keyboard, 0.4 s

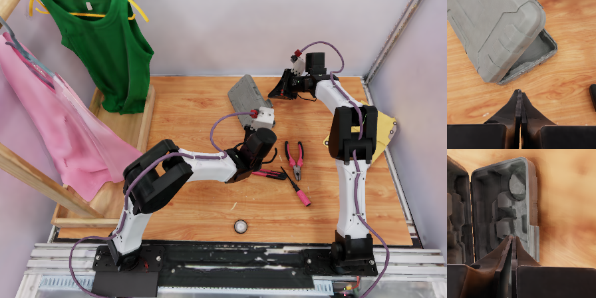R 171 780 703, -66 55 51, 72 66 21, 3. L 101 749 507, 21 29 93, 97 4 -23, 0. Camera 854, -2 86 51, 100 2 0

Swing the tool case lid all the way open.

R> a1 f25 w1 i1 L> d43 f10 w44 k1 q1
